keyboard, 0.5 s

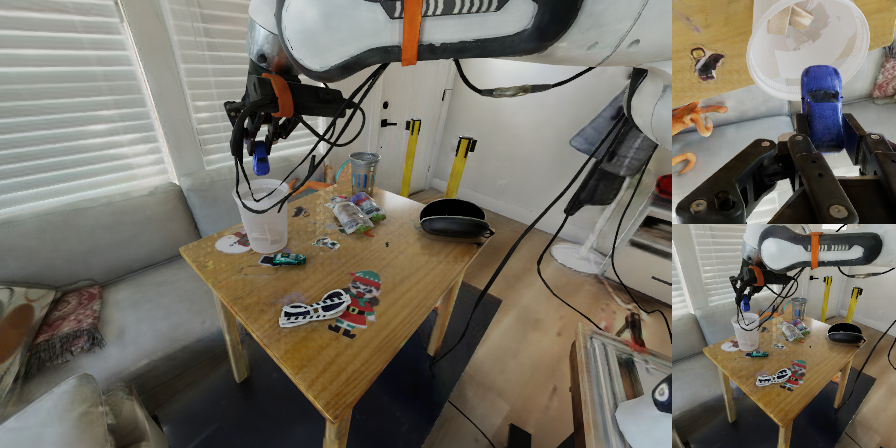R -150 150 525, -35 88 33, -84 -14 -53, 30. Camera 376, 0 52 85, 100 -1 0

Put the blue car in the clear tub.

> a8 f13 w3 i4 q3 l2 x30
